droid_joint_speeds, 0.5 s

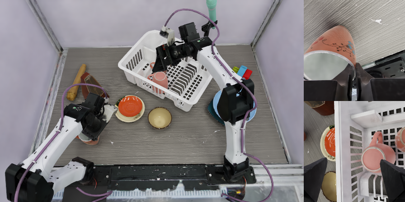R joints 21 122 117 -45 -41 -4, 440 -16 199, 22 79 -57, 72 -53 -45, 89. L joints -20 61 46 -66 -3 15, 148 266 95, 18 -2 -98, -56 -82 -9, 5. Camera -166 8 944, 50 2 -87, -1 -100 -2

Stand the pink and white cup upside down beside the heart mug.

[-0.15, -0.10, -0.53, 1.27, -0.54, 1.70, 0.00, -0.18, -0.33, 0.23, 0.12, -0.03, 0.00, 1.00]
